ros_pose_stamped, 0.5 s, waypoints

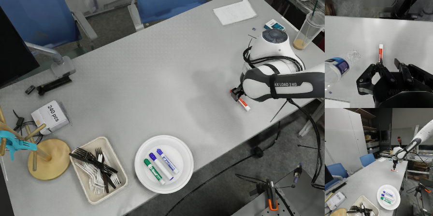R 537 -266 77, 0 -1 -100, -3 100 -1, 48. Camera 277 276 934, 40 -24 -89, -53 -85 0
pose: {position: {x: 0.5373, y: -0.2662, z: 0.0772}, orientation: {x: 0.016, y: -1.000, z: 0.004, w: 0.001}}
gripper: {position: 0.0483}

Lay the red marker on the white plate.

pose: {position: {x: 0.5444, y: -0.2911, z: 0.0621}, orientation: {x: 0.015, y: -1.000, z: -0.002, w: -0.001}}
gripper: {position: 0.0478}
